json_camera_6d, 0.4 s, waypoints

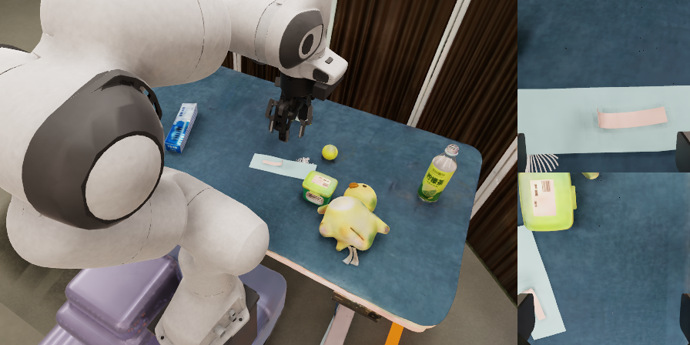R 80 -104 802, 0 68 74, -54 62 -57, 85. L 85 -124 1102, -17 98 12, -95 -20 24, 85. Camera 830, 0 -67 -74
{"right": {"position": [0.080, -0.104, 0.802], "rotation": [0.840, 0.403, -0.364, -0.543, 0.617, -0.570], "gripper": 0.085}, "left": {"position": [0.085, -0.124, 1.102], "rotation": [-0.253, 0.069, -0.965, -0.952, -0.197, 0.236], "gripper": 0.085}}

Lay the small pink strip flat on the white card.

{"right": {"position": [0.080, -0.104, 0.802], "rotation": [0.840, 0.403, -0.364, -0.543, 0.617, -0.570], "gripper": 0.085}, "left": {"position": [0.088, -0.124, 1.101], "rotation": [-0.253, 0.063, -0.966, -0.950, -0.203, 0.236], "gripper": 0.085}}
